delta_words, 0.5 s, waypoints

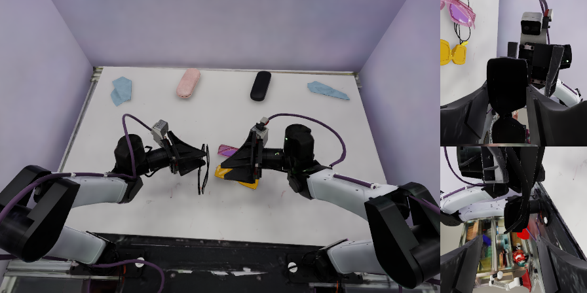R 22 599 271, -98 14 12, 14 99 -3, 67. L -55 628 321, 90 14 42, 11 -99 10, 45. Camera 778, 0 87 49, 100 0 0

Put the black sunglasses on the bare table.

R right 24 down 56 away 57 tipaway 22 ccw 21 tipright 26 close 5 L left 28 down 30 near 35 tipaway 32 cw 26 tipleft 27 close 45
